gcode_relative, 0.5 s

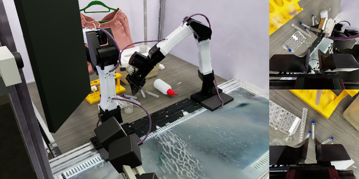R 214 49 51, 46 35 -82, 60 -80 0, 24. L 233 175 196, -7 -72 -69, -32 -64 70, 32. Camera -684 659 723, 71 -48 -52, -57 -82 0

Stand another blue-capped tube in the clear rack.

T1 G91 G1 X-0.4 Y-0.1 Z-0.2 A0.0 B0.0 C0.0 S23.6
T2 G91 G1 X-0.3 Y-0.3 Z0.8 A-0.3 B0.1 C0.1 S32.1
